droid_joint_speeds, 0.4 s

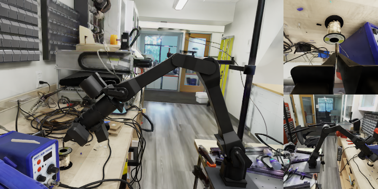R joints -1 114 80 -9 -7 172, 541 8 101, 73 10 -68, -15 99 -2, 2. Camera 285 562 381, 4 -98 -21, -100 -6 6

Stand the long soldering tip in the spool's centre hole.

[0.00, 0.05, -0.06, 0.08, 0.00, -0.01, 1.00]
